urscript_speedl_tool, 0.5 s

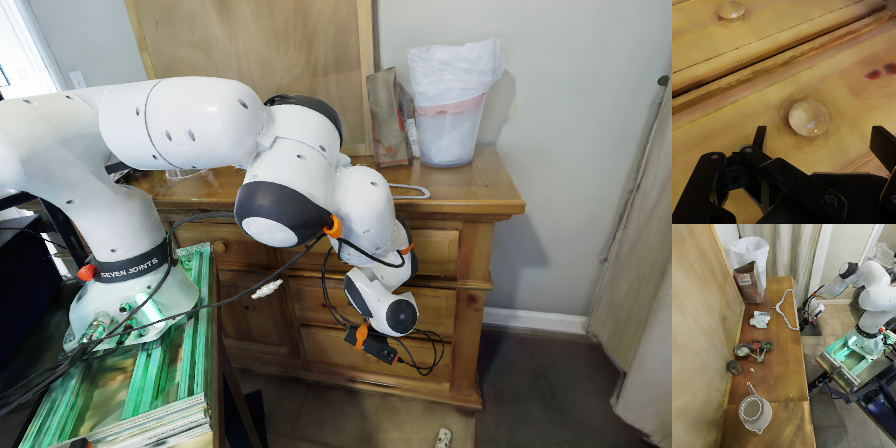R 21 708 753, -18 65 74, -84 -50 23, 88. Camera 347, -5 46 88, 99 11 0

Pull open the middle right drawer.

speedl(in_tool([0.000, -0.001, -0.003, 0.00, 0.00, 0.00]), a=5)
rq_move(0)
